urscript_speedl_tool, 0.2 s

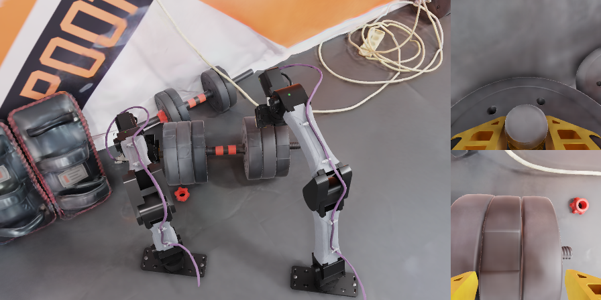R 148 1019 756, 1 91 42, 99 -6 11, 65. L -233 1162 716, 22 89 39, -7 -38 92, 24. Camera 1265, 0 84 53, 100 0 0

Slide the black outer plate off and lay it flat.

speedl(in_tool([0.000, 0.002, -0.001, 0.01, -0.01, -0.02]), a=5) # right
rq_move(74) # right
speedl(in_tool([0.000, 0.000, 0.000, 0.00, 0.00, 0.00]), a=5) # left
rq_move(255) # left
